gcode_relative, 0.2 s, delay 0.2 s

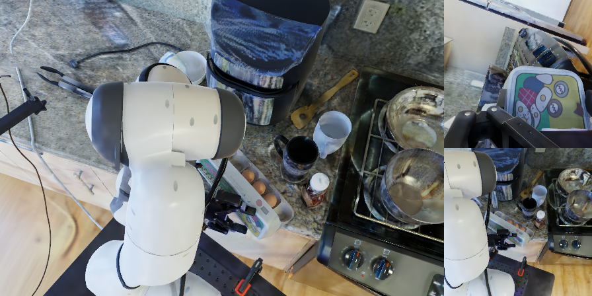R 263 -48 68, 32 -94 -10, -31 0 -95, 84. Camera 9 -141 1040, 35 25 -90, 59 -81 0

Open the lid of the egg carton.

G91 G1 X-0.8 Y-0.7 Z0.9 A-0.3 B0.4 C0.0 S88.4
